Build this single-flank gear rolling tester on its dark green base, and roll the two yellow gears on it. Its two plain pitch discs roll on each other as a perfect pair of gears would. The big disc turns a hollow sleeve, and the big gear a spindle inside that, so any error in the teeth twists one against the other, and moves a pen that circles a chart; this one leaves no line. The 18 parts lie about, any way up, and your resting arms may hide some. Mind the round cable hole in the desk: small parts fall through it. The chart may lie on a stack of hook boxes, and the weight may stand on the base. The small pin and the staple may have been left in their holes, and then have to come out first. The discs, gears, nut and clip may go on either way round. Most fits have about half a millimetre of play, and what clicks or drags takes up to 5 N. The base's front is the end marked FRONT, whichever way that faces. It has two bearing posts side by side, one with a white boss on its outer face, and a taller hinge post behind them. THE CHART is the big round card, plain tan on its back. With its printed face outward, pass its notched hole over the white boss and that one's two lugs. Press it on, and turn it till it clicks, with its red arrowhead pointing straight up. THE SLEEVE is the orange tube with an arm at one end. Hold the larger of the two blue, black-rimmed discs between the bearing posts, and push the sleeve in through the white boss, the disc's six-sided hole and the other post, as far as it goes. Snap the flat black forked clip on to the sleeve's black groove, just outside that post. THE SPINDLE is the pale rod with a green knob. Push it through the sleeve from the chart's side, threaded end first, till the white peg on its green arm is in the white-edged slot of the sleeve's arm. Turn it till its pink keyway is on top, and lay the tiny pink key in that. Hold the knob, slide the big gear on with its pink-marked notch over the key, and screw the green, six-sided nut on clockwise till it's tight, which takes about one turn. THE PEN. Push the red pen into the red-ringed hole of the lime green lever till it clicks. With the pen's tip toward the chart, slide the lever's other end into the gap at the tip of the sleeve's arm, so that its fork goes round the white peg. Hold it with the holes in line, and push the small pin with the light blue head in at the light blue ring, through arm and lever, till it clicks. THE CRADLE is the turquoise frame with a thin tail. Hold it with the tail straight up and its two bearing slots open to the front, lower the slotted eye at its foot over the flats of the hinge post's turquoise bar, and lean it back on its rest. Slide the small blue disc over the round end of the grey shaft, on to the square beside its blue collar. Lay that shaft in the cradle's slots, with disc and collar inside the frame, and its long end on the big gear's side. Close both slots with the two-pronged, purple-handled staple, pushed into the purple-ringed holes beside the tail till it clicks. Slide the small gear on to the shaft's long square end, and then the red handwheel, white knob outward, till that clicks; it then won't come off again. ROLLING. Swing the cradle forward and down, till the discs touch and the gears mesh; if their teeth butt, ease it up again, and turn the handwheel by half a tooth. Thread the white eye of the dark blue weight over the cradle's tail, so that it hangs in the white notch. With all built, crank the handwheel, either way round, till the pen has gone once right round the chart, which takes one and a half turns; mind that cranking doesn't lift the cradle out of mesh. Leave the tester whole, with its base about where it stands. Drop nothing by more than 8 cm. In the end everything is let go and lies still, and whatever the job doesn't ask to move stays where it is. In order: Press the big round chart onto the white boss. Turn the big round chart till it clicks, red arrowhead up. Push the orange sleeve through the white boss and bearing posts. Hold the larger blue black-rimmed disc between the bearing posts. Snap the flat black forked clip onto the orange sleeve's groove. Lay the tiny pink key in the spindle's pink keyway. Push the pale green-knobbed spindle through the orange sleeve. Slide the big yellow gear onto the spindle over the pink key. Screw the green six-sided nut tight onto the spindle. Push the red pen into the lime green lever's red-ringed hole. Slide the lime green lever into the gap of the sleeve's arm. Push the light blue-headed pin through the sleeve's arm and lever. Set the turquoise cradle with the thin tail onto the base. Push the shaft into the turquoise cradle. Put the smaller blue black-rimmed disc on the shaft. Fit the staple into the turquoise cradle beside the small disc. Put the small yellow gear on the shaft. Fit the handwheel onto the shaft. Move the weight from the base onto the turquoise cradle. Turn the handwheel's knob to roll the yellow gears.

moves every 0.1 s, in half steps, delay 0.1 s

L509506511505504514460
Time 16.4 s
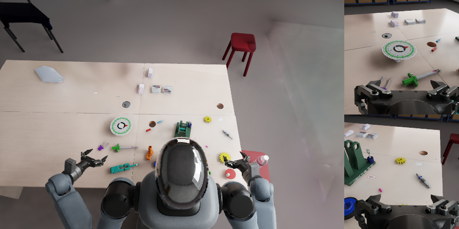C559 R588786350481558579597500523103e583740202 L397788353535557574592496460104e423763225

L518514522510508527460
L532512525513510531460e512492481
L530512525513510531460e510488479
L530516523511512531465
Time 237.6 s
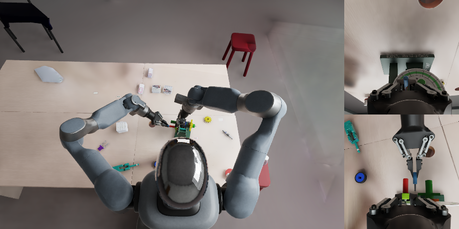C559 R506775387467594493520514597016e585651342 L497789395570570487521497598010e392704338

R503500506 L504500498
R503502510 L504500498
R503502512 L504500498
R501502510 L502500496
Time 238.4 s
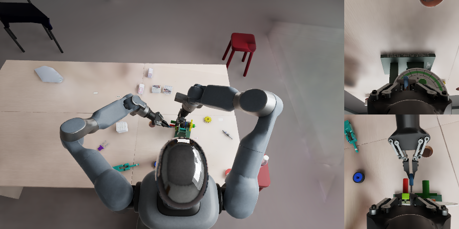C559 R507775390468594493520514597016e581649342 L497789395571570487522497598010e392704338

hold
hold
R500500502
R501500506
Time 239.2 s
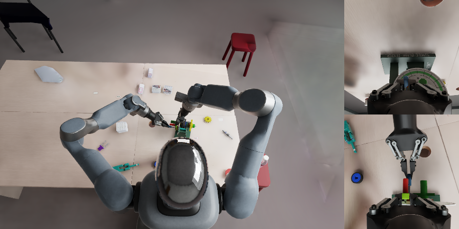C559 R507775391467594494521513597016e580649342 L497789394571570487522497598010e392704338

R503502508502500500490
R501502506
R501502508
R503502510502500498490
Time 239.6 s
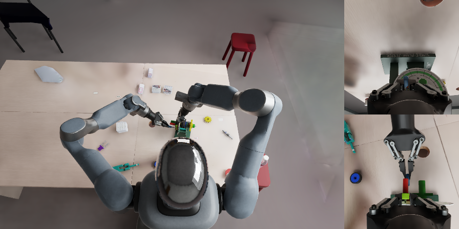C559 R507775392467594494521513597016e580649343 L497789394571570487522497598010e392704338

R501502508
R501502506
R501500506
R502500504
R502500504
R502500504
R502500504
hold
R500500498504500500490
R499500492
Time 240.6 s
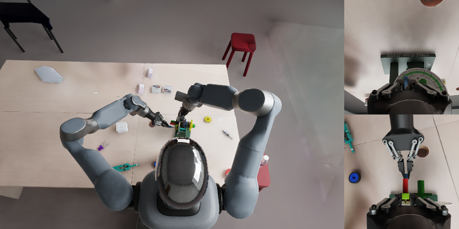C559 R507775393468595495521512597016e579649343 L497789394571570487522497598010e392704338

R497498488
R497498488
R497500490
R497500490
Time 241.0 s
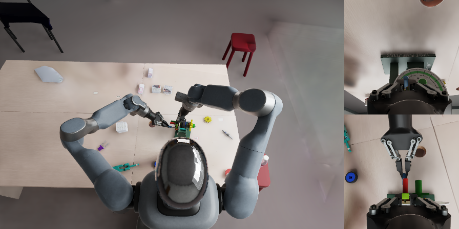C559 R508775393468595498521509597016e580649342 L497789394571570487522497598010e392704338

R497500490
R497500490
R499500490
R499500494
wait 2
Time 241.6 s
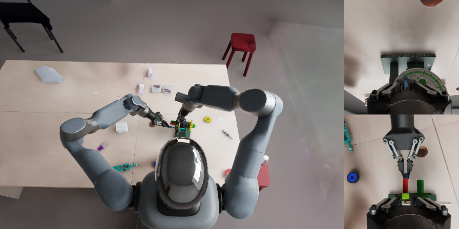C559 R507775392468595497521510597016e580649342 L497789394571570487522497598010e392704338

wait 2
R500498502496500500490
R502498504492500501490
R503500512492500501490
R505502513492500501490
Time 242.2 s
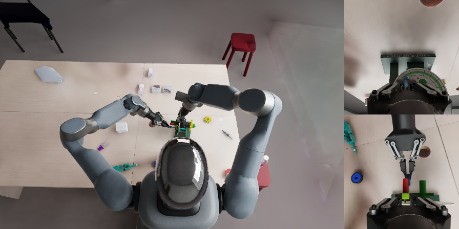C559 R507774392467594493520515597016e580649343 L497789394571570487522497598010e392704338

R503502510
R501504510
R499504506
R500502504
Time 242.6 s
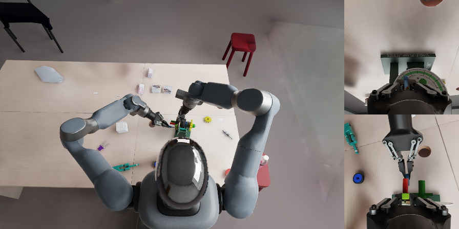C559 R507775393466594490520518596016e579651344 L497789394571570487522497598010e392704338

R500500504
R499500506
R501498506
R504498504
R504500502
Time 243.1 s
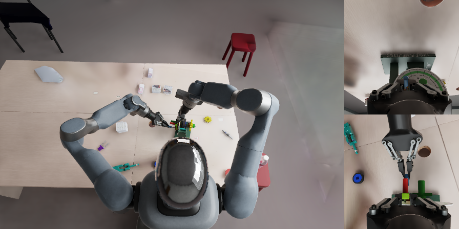C559 R507775393467594490520518596016e579651344 L497789394571570487522497598010e392704338

R504502502
R502502504
R501502506
R501502506
R502502504
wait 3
R500500498
R499498494
R498500496
hold
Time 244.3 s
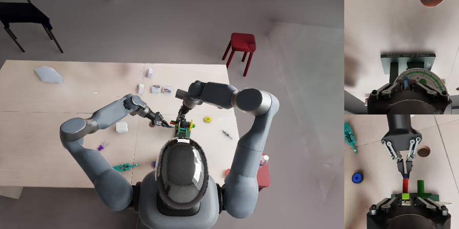C559 R507775393467594490520517596016e579651344 L497789394571570487522497598010e392704338

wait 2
R502500500
R502500502
R500500502
R498502502
R498500502
R498498502
R500496502
R502496502
hold
R504500502
hold
R502502502
R502502504
R501500506
R502500504
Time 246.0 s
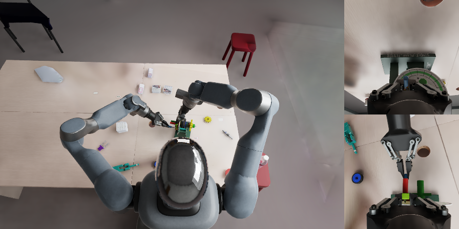C559 R507775393467594490520518596016e579651344 L497789394571570487522497598010e392704338

hold
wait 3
R502500504 L506498499
R501500506 L512498497498500496491
L510498497
